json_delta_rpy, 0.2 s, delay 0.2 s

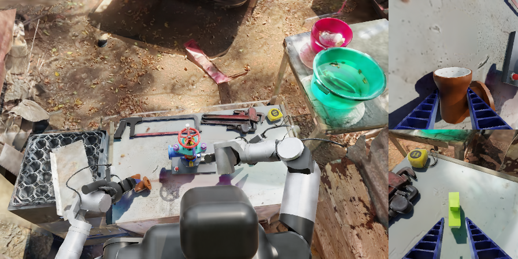R 424 -279 117, 35 -67 -66, -88 -47 1, 35. L 337 292 30, 48 -36 -80, 25 -82 52, 43. Camera 18 17 1204, 44 -1 -90, -6 -100 -2

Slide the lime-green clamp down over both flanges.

{"right": {"position": {"x": 3.3, "y": -5.2, "z": -5.3}, "rotation": {"roll": 0.1, "pitch": -0.1, "yaw": 0.1}, "grip": 0.33}, "left": {"grip": 0.27}}
